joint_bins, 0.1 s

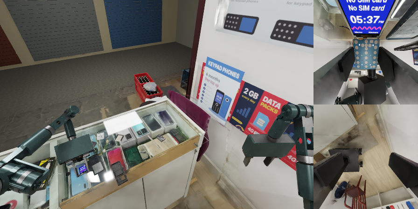R joints -71 72 101 -112 16 134 -5, 469 -430 102, -2 -2 -100, -1 -100 2, 80. L joints -134 -84 109 -39 -58 126 -49, 458 339 41, -74 -44 -51, 52 -86 -1, 38. Torso joints 216. Base. Camera 103 -2 694, 80 1 -60, 0 -100 0

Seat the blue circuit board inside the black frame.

128 128 128 128 128 128 128 255 140 131 126 92 129 130 113 100 128 128 128 128
